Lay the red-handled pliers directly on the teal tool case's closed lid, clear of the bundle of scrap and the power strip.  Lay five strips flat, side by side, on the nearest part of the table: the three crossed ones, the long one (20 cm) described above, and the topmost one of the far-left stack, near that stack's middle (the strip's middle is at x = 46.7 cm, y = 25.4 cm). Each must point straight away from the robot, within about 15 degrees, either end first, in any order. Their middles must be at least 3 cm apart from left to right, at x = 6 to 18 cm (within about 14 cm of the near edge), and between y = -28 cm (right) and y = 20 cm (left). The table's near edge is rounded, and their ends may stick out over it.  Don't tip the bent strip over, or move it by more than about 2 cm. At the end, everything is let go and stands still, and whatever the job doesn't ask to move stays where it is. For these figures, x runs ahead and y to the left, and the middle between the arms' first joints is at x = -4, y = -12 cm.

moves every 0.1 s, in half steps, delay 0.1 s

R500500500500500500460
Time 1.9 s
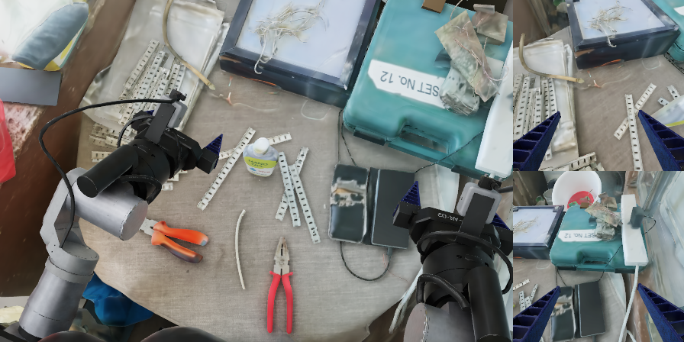C576 R573696287524557579596499471104e538692187 L471729330544559568584498446104e413693225

R500500500500500500460
R500500500500500500468
R500500500500500500487
hold
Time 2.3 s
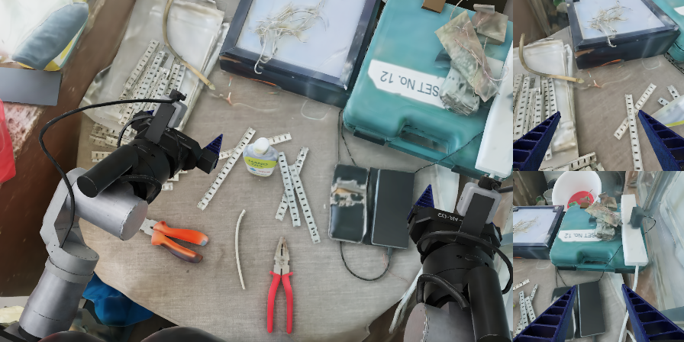C576 R573696287524557579596499471060e538692187 L471729330544559568584498446104e413693225

hold
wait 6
R493510499498500501500e499500498
R470536498491498505500e495502491
R440570493481494507500e490502485
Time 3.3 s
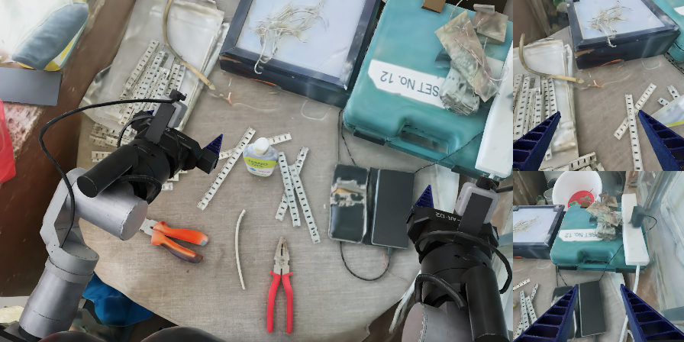C576 R572697288523558578596500472058e537692187 L471729330544559568584498446104e413693225

R410600483475490508500e485502476
R386620471469488509500e480504470
R368630453464486509500e478502466
R357630436463486508500e476500463
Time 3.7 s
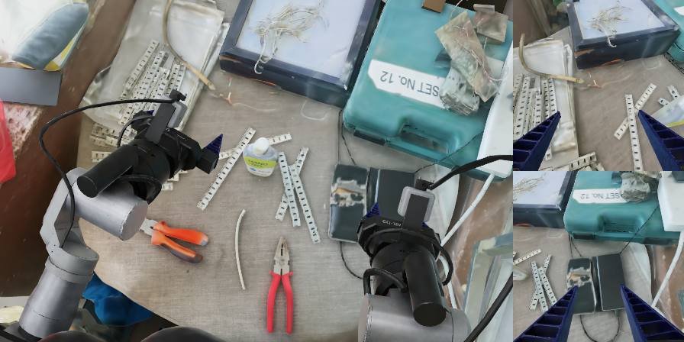C576 R552718283515573567597501478058e534693182 L471729330544559568584498446104e413693225

R355624419465486507500e474500459
R358610409469484505500e474498459
R371592407471484501500e476496463
R391572415476486501500e480496470
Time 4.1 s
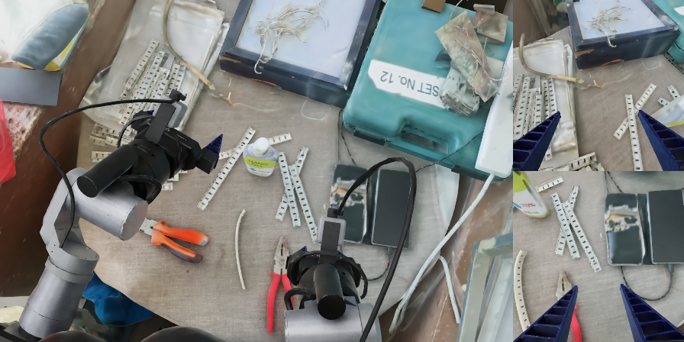C576 R524741267506587549599501487058e529692174 L471729330544559568584498446104e413693225

R417550430483488502500e485496476
R453528457489494501500e492498484
R482512482e497500495
R497504495
